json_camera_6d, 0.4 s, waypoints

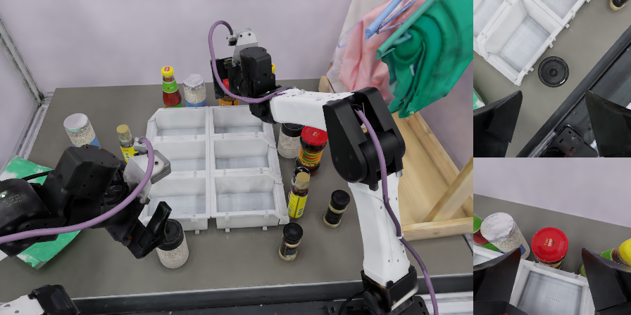R -9 -211 953, -32 -54 78, 94 -25 22, 87. L -162 117 660, 51 8 86, 70 55 -46, 87. Camera 765, 0 -65 -76
{"right": {"position": [-0.009, -0.211, 0.953], "rotation": [-0.079, -0.806, -0.587, 0.943, -0.251, 0.217], "gripper": 0.087}, "left": {"position": [-0.162, 0.117, 0.660], "rotation": [0.510, -0.830, -0.227, 0.696, 0.553, -0.458], "gripper": 0.087}}

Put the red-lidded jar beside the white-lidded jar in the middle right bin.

{"right": {"position": [-0.022, -0.199, 1.008], "rotation": [-0.090, -0.814, -0.574, 0.941, -0.258, 0.219], "gripper": 0.087}, "left": {"position": [-0.162, 0.117, 0.660], "rotation": [0.510, -0.829, -0.227, 0.696, 0.553, -0.458], "gripper": 0.087}}
